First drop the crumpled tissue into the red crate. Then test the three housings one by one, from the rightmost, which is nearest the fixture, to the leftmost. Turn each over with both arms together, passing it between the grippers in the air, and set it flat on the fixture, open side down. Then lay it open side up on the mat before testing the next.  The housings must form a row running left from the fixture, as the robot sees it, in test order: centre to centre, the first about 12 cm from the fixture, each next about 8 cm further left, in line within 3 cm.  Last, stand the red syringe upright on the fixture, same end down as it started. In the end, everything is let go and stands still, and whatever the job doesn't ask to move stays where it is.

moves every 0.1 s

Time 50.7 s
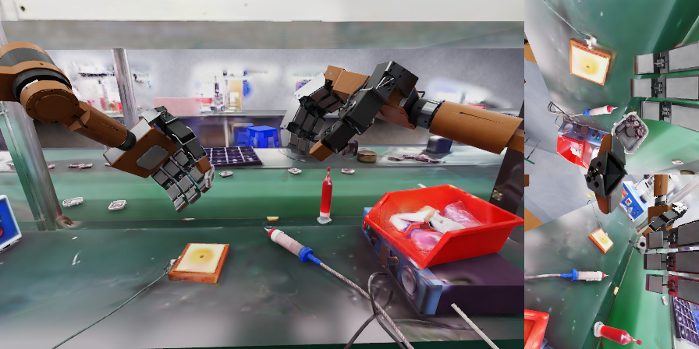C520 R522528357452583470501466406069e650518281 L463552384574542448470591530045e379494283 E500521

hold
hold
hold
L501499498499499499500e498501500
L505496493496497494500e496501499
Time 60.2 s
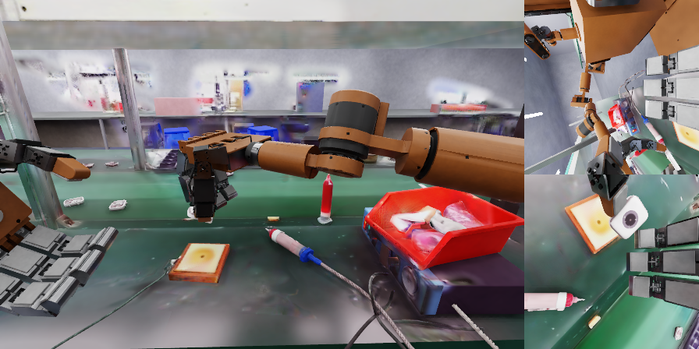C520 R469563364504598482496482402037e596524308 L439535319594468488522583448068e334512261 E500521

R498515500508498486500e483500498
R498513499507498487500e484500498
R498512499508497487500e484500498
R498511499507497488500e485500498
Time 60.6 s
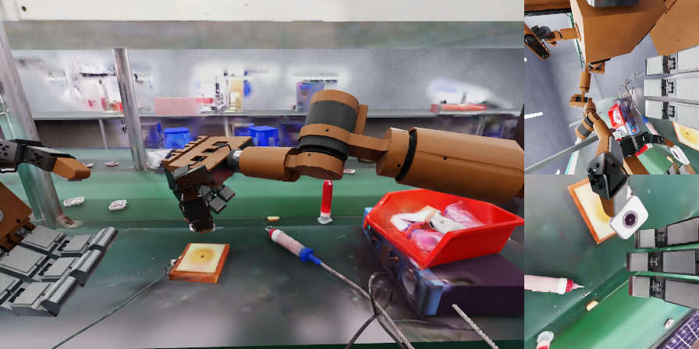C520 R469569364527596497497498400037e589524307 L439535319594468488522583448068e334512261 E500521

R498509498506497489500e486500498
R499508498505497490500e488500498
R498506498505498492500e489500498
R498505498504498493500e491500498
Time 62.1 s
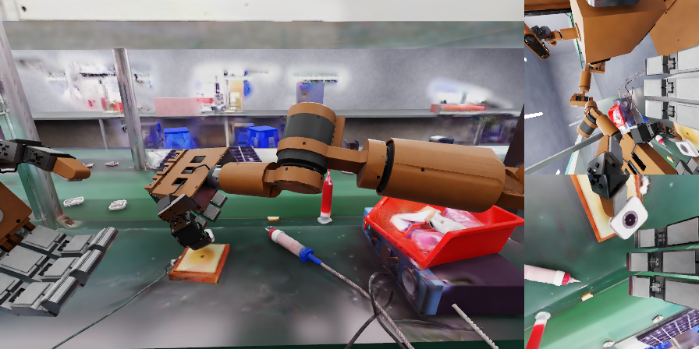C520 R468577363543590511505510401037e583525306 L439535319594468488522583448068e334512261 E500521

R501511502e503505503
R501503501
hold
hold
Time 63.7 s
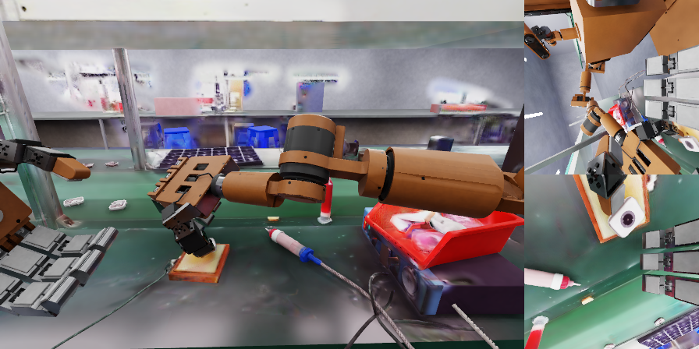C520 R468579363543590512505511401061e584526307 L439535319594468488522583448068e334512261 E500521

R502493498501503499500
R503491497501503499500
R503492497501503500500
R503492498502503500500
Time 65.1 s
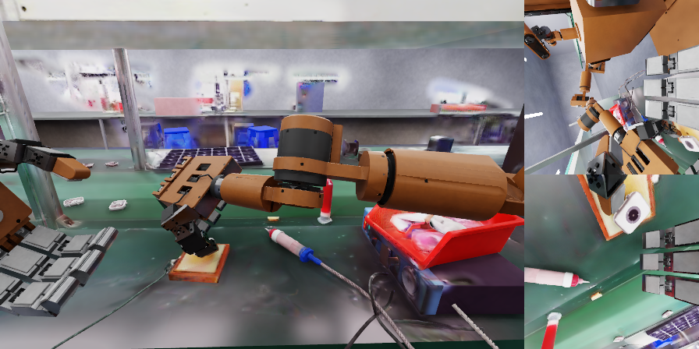C520 R471580363546588510498512401061e583527307 L439535319594468488522583448068e334512261 E500521

R499503500
hold
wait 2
R498499501
R497498502
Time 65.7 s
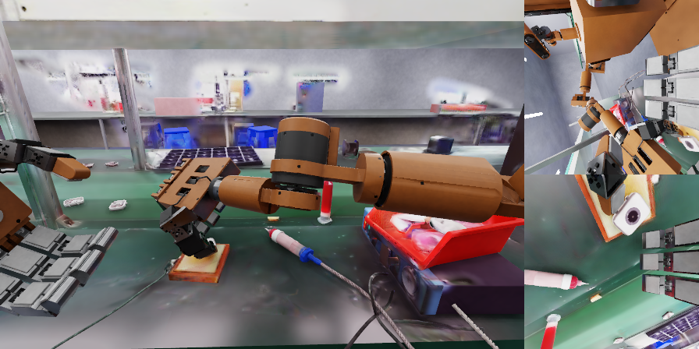C520 R470580364546588510498512401061e582527307 L439535319594468488522583448068e334512261 E500521

R498501501
R499505500
R500506500e501510505
R500504500e502510505
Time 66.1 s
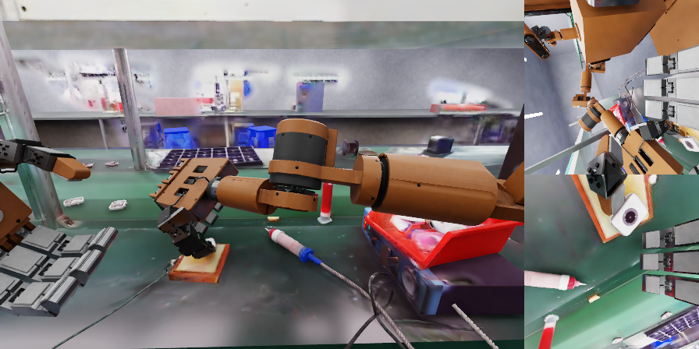C520 R469580363545589510498513401061e581529308 L439535319594468488522583448068e334512261 E500521

R500503500499500500477
R500501500500500500477
hold
hold
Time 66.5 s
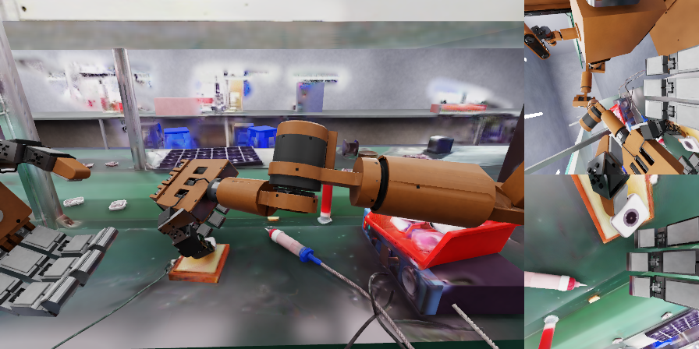C520 R469580364546588511498513401037e581530308 L439535319594468488522583448068e334512261 E500521

hold
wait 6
R500496500
R500491500
R499489499
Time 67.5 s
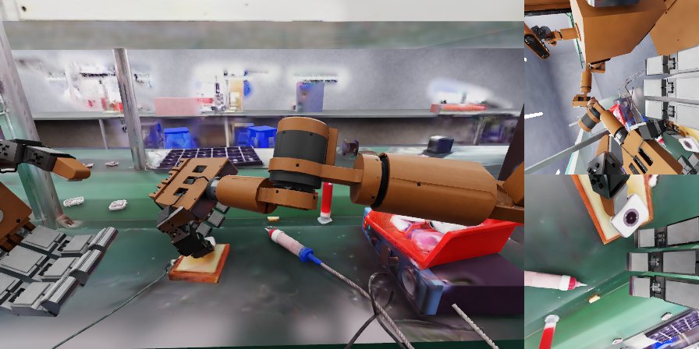C520 R469579363546588510498512401037e581529308 L439535319594468488522583448068e334512261 E500521

R499488499
R500488500
R500489500e501502501
R500494500e501504502
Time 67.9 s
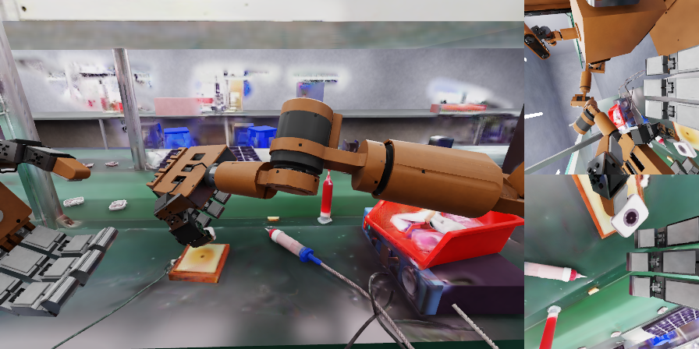C520 R469573363546588511499513401037e581527307 L439535319594468488522583448068e334512261 E500521

R500498500
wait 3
Re501501500
R500500500498500502500e503501501
R500498501497501505500e505501501
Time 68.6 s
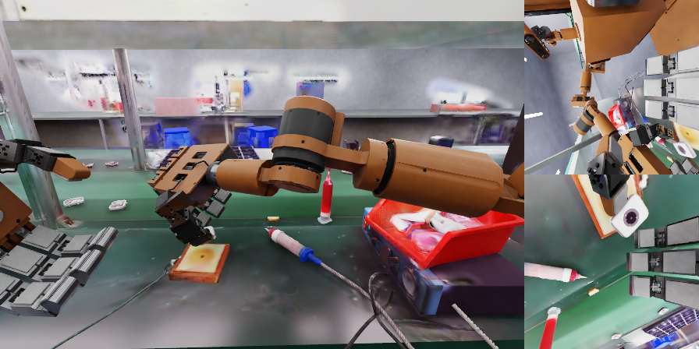C520 R469573363544590509497511401037e582528308 L439535319594468488522583448068e334512261 E500521

R500497501497502506500e507501502
R500495502497502508500e509501502
R500494502495502510500e512501502
R501493502494502511500e513501503
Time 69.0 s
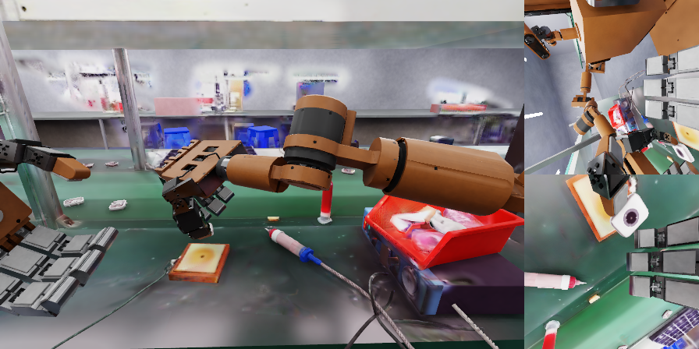C520 R469570364531595501493504400037e586528308 L439535319594468488522583448068e334512261 E500521

R501492501494503512500e514501503
R501489502494502513500e515501503
R501487502493502515500e517502502
R501486500492502516500e518502502
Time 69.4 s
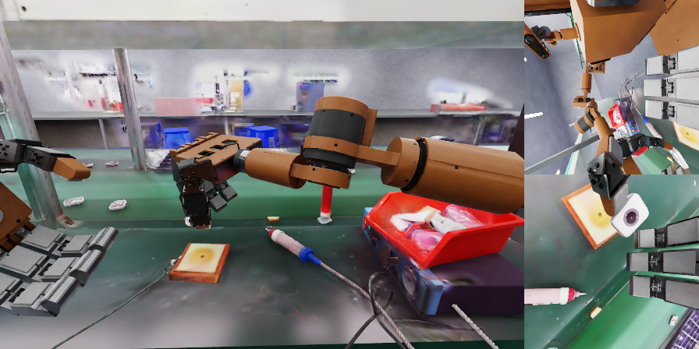C520 R469565364510599490490491401037e593528309 L439535319594468488522583448068e334512261 E500521

R502485500492501515500e518502502
R502483499492500515500e519503502
R503482498492500516500e519503501
R504482497492500516500e520502500
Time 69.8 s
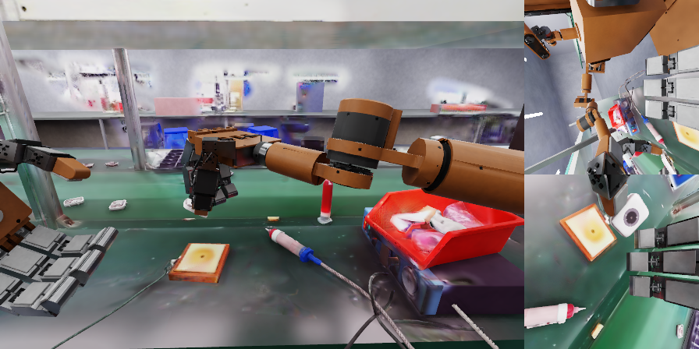C520 R469558363486596477494476403037e601529310 L439535319594468488522583448068e334512261 E500521

R505481497492499515500e519503500
R506481496492498514500e519503500
R506481495492498514500e518503499
R507481494493498513500e518503499
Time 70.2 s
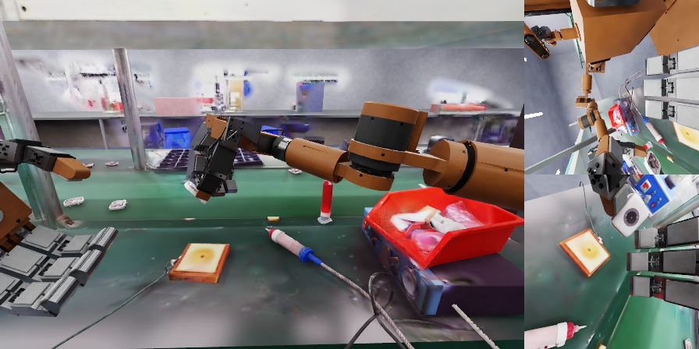C520 R471549360466587465503464407037e608530310 L439535319594468488522583448068e334512261 E500521

R508482494493498512500e517503499
R508483494493497512500e516503498
R508485494494497510500e514503498
R508486495495498508500e512503498
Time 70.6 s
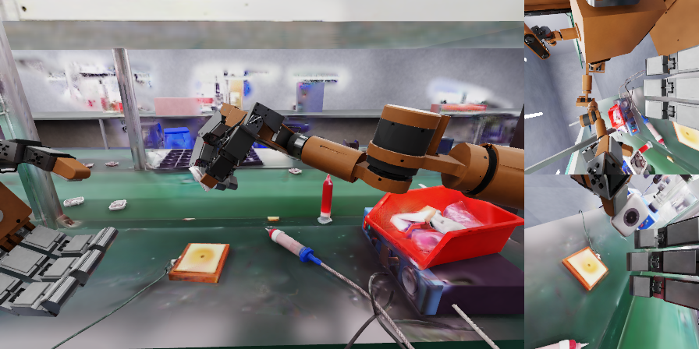C520 R474542357454577456513456411037e614531309 L439535319594468488522583448068e334512261 E500521

R507489496495498507500e510503499
R506491496496498506500e508502499
R504494497497499504500e506502499
R503497499499499502500e503501499
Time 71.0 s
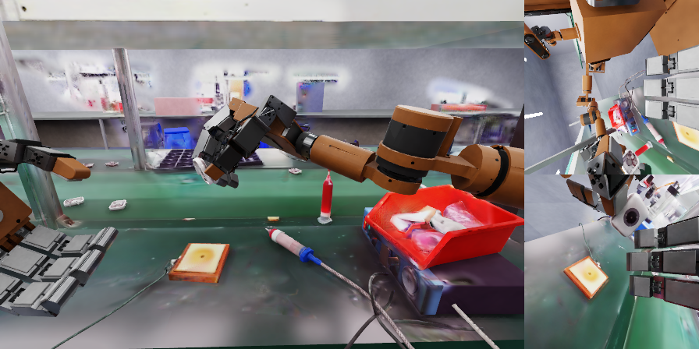C520 R476538356450571451519453414037e617531309 L439535319594468488522583448068e334512261 E500521

Re502501500
hold
hold
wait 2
L505500507501499499500e504497502
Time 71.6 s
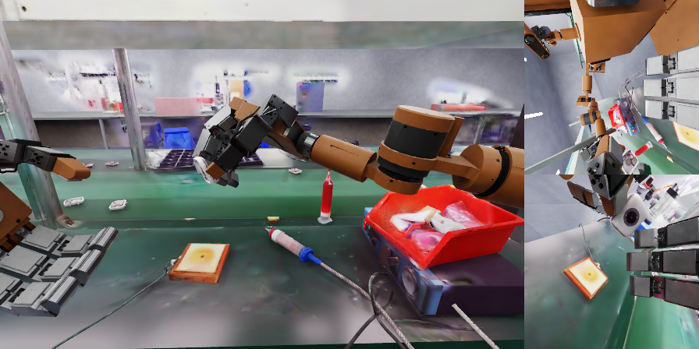C520 R476538356449571450519453414037e618532308 L440535320594468488522583449068e335511262 E500521

L519500525503495498500e514487507
L536501544505490497500e529475513
L546503553506489496500e539470518
L549506551506492495500e543473520
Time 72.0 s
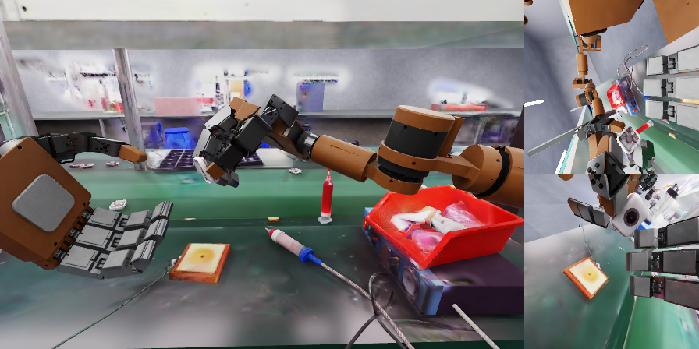C520 R476538356449571450519453414037e618532308 L455535338593463498533585459068e346502266 E500521

L544509540506494496500e539480519
L529508524504496498500e526489513
L511505509e511496505
L502502501
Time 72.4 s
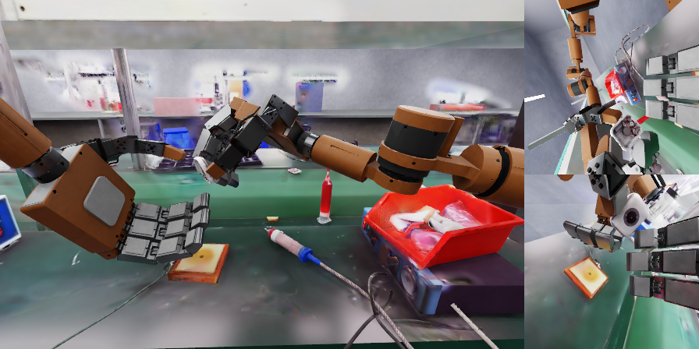C520 R476538356449571450519453414037e618532308 L465537347592460501538586465068e356497271 E500521

hold
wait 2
L506499504e505499504
L517497511e517496511
L519498512e519496511
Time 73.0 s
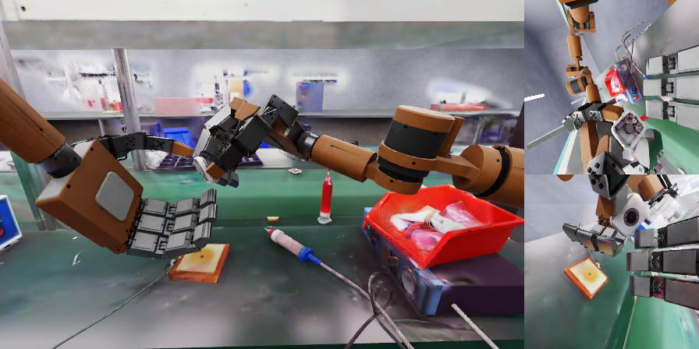C520 R476538356449571450519453414037e618532308 L469536350592460501538586465068e359496273 E500521

L510500506e510498506
L502501501
hold
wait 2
L500501499500500500477
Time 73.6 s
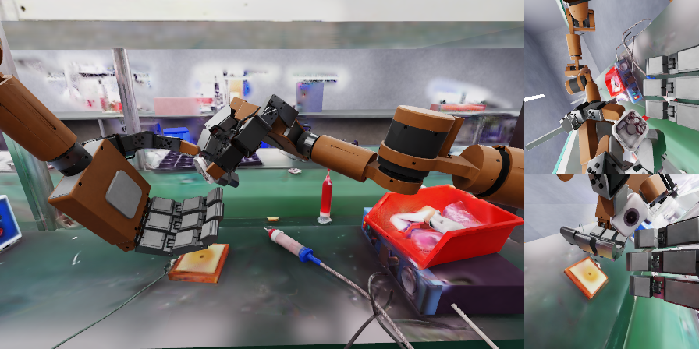C520 R476538356449570450519453414037e618532308 L471536351592460501537586465056e362495274 E500521

L500501500500500500477
L500500500
hold
hold
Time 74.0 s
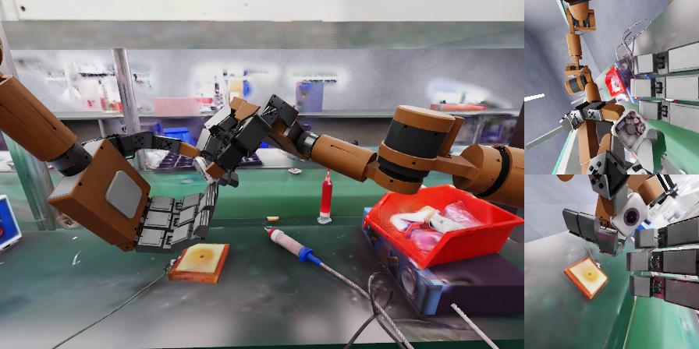C520 R476538356449571450519453414037e618532308 L471536351592460501538586465045e362495274 E500521

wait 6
R500500500500500500533
R500500500500500500533
R500501500500500500508
hold
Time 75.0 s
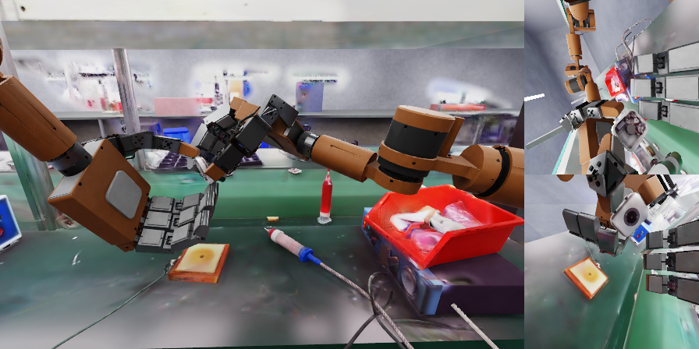C520 R476538356449571450519453414068e618532308 L471536351592460502538586465045e362495274 E500521

hold
hold
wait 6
R510496503502501500500e508498497
R536487508507503498500e528488486
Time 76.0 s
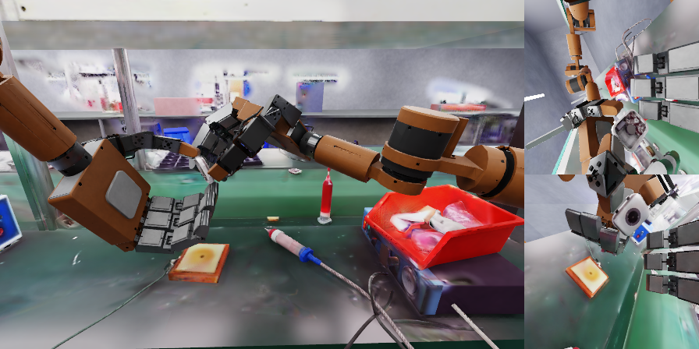C520 R480538356450572452519455413069e622531306 L471536351592460502538586465045e362495274 E500521

R565477512512505495500e549479470
R583468510514507494500e561477457
R586468503513507495500e562483450
R575473499511506497500e552491453
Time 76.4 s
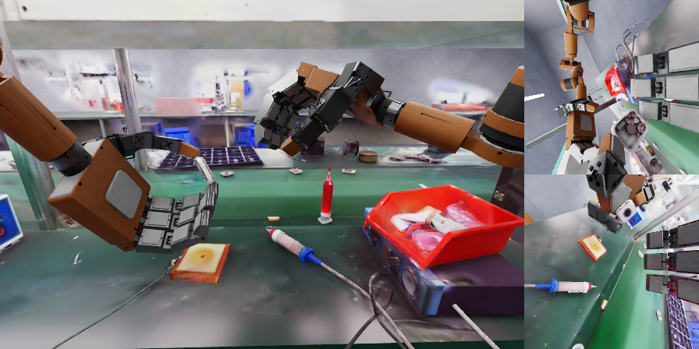C520 R510527359452582470508470405069e642523292 L471536351592460502538586465045e362495274 E500521

R547483497507504499500e532497468
R519493498503502500500e513500487
R504499499
hold
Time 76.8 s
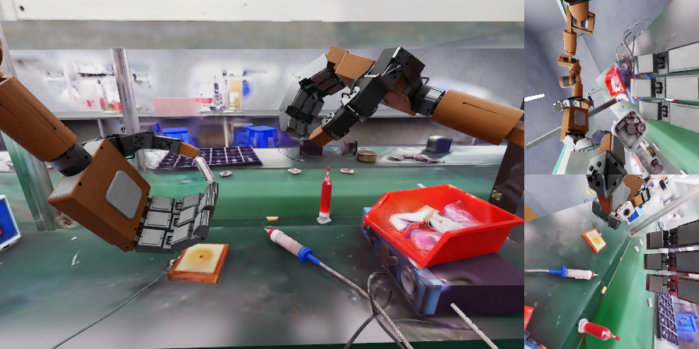C520 R522522358452585477504476403069e650522283 L471536351592460502538586465045e362495274 E500521

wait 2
L501502499501501501500e501500500
L503506497504504506500e505498500
L504512494507508513500e511494498
L503518492510512518500e516491496
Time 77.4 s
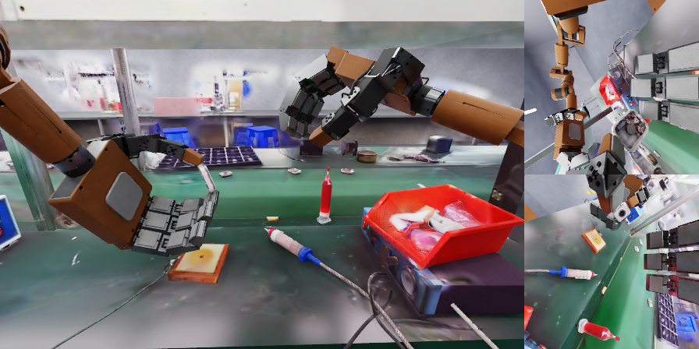C520 R522522358452585477504476403069e651522283 L472540349596473490523592469045e365493274 E500521

L501524491513515523500e519489494
L498527492515517528500e524487493
L492531493515519533500e528486492
L485532496515519537500e531486491
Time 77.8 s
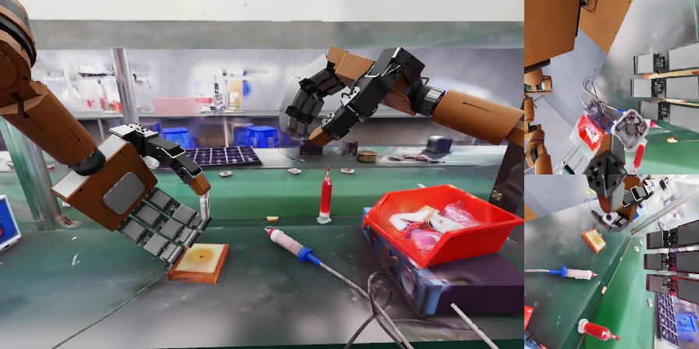C520 R522522358452585477504476403069e651522283 L470552345590521462473596490045e375488271 E500521

L477529499515519539500e532487489
L470524503514518541500e533489488
L465517508513517542500e534490488
L462509510511515542500e533492488
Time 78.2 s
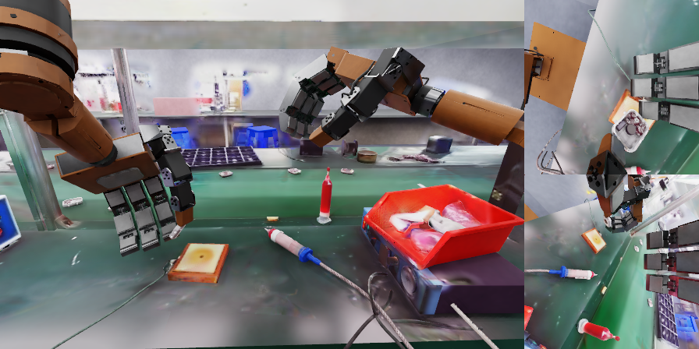C520 R522522358452585477504476403069e651522283 L458561346553570452428567519045e388483267 E500521

L460501512510513541500e532494488
L462493513509511538500e530496488
L467486512508508535500e527497490
L472483511507506531500e524499492
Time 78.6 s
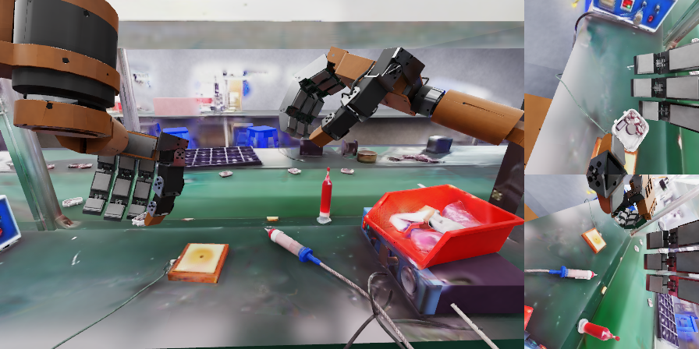C520 R522522358452585477504476403069e651522283 L440557352491591459409508540045e401481262 E500521

L478483509506505525500e519500492
L485485506504503518500e513500494
L492491503502501510500e508501497
L498497501501500503500e503500499
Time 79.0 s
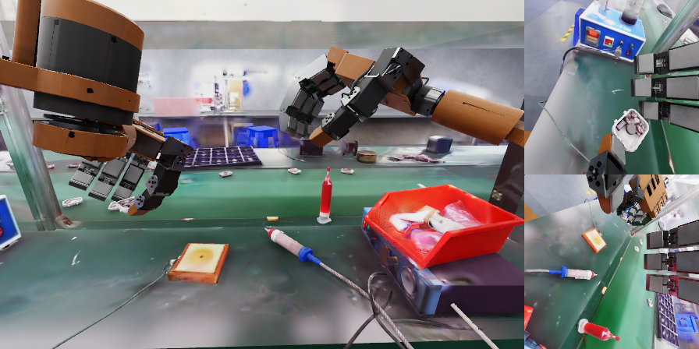C520 R522522358452585477504476403069e651522283 L434553354468588464411485543045e407481259 E500521

hold
hold
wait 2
L500505501e502501501
L501517501501500500500e508503505
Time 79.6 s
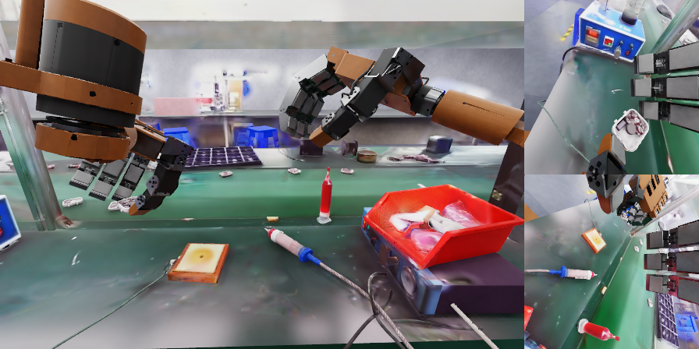C520 R522522358452585477504476403069e651522283 L435553354469588465411485543045e408481260 E500521

L501532502502499501500e516505509
L500542502503499501500e523508512
L499546500503500501500e526510512
L498546499503501501500e526511512
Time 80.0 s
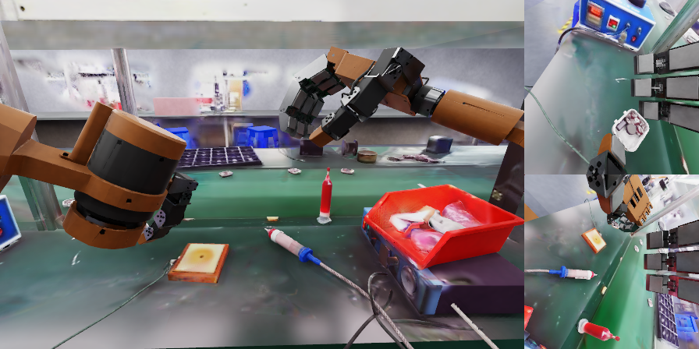C520 R522522358452585477504476403069e651522283 L435571354469590470411483542045e417484264 E500521

L497541499503502501500e524511511
L497532499502503501500e519510509
L498519499e511506505
L499507499e505503502
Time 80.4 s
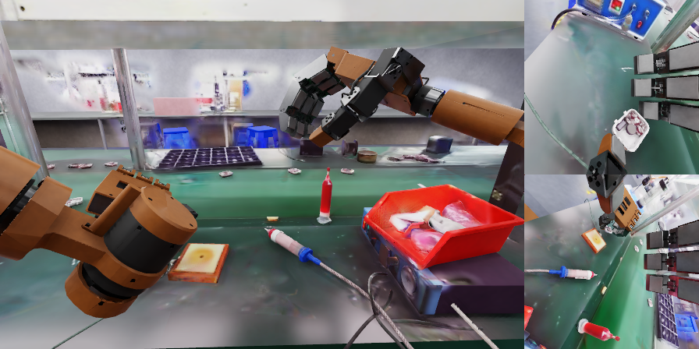C520 R522522358452585477504476403069e651522283 L434582354467590472412482544045e424487267 E500521

hold
hold
hold
hold
L500501500500500500526
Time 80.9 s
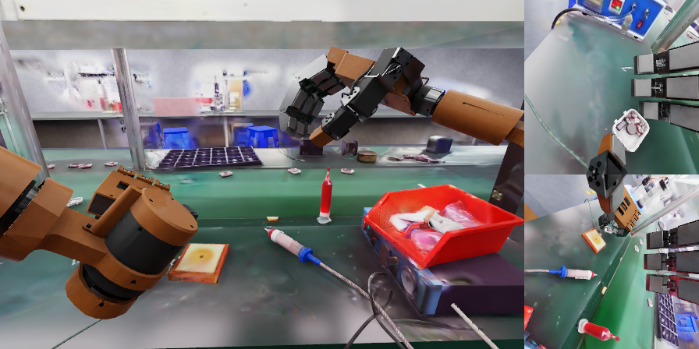C520 R522522358452585477504476403069e651522283 L434582354467590472412482544054e424487267 E500521

L500501500500500500526
L500501500500500500505
hold
hold
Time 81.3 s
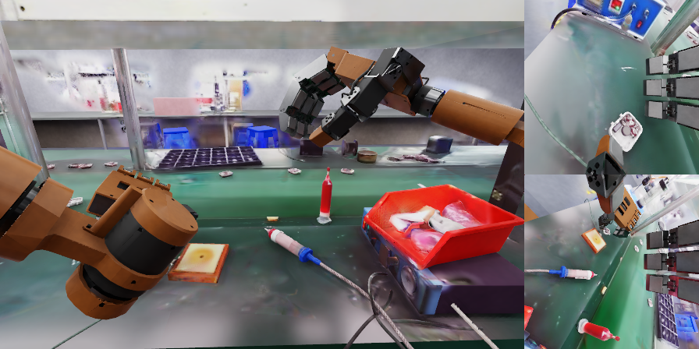C520 R522522358452585477504476403069e651522283 L434582354467590473412481544069e424487267 E500521

hold
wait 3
L500495500
L501490499
L501489499e482499509
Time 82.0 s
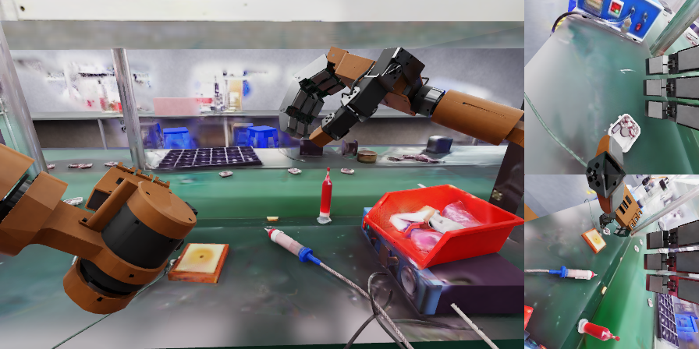C520 R522522358452585477504476403069e651522283 L434580354467590473412481544068e423486267 E500521

L501489499e479499513
L501489499
L502489499
L501489499
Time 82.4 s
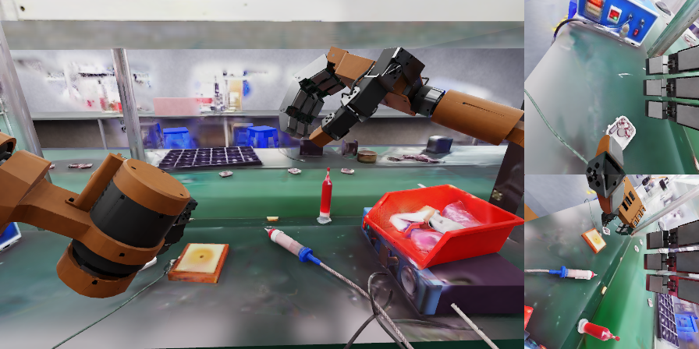C520 R522522358452585477504476403069e651522283 L435575353467590472412481544068e417485269 E500521

L501489499e489499503
L501494500e491501505
L500498501
hold
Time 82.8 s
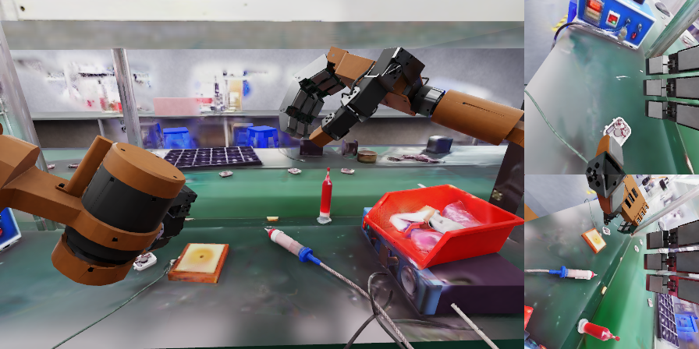C520 R522522358452585477504476403069e651522283 L435572353467591473412481544068e414485269 E500521

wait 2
L502500502e500501501
L506499510500502498500e495501504
L509497521499505495500e487501507
L511494531499508493500e481502510
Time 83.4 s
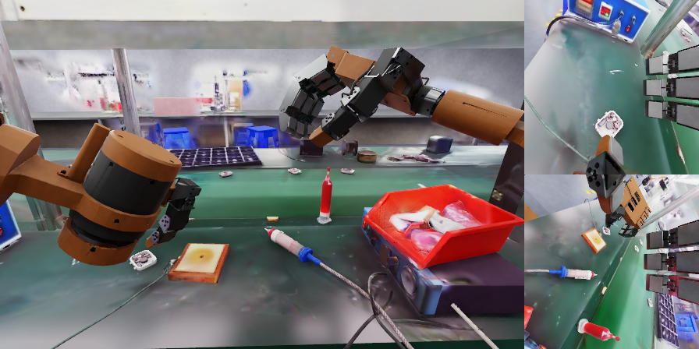C520 R522522358452585477504476403069e651522283 L438571359470592474414486548068e410486271 E500521

L512491540499510493500e476504514
L508488548500511493500e473506517
L501487553501511493500e469509518
L490486556501511495500e467511519
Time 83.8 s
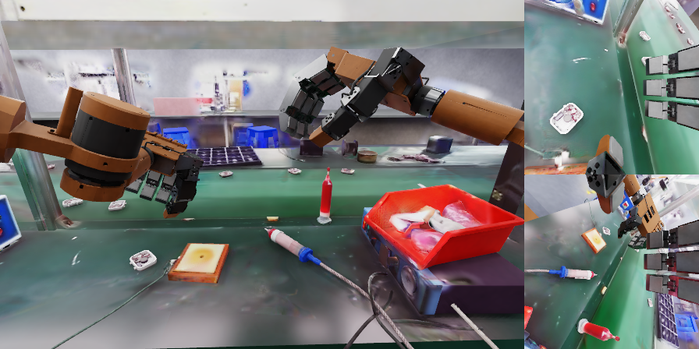C520 R522522358452585477504476403069e651522283 L440566380475594478422494562068e398488278 E500521

L479487558501511497500e464514519
L467492556502510500500e464516519
L456498553502509502500e465518518
L446504548501508505500e466519516
